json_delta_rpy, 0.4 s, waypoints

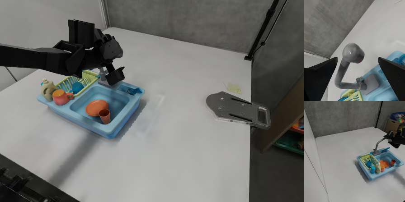R 656 -18 258, 91 -1 -41, -32 -64 -70, 85. Camera 206 -359 576, 65 28 -71, 40 -91 1

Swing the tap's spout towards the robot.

{"arm": {"position": {"x": 3.9, "y": -0.2, "z": -6.1}, "rotation": {"roll": -0.3, "pitch": 0.0, "yaw": 0.0}, "grip": 1.00}}
